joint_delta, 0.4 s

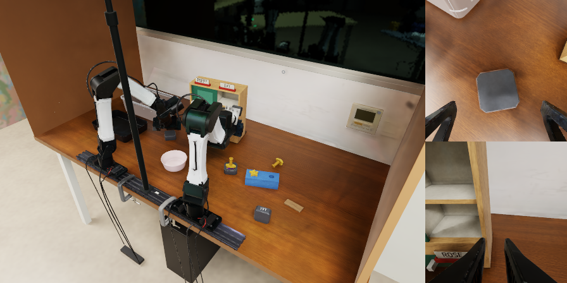R joints 13 99 36 53 4 2, 457 -157 177, 98 15 -16, 15 -99 -2, 24. L joints -22 97 52 -24 -30 -53, 352 188 69, 47 32 -82, 58 -82 1, 92. Camera -598 -742 901, 67 47 -57, 57 -82 -1

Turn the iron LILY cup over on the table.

R480475479506492486501 L500547560430502412501
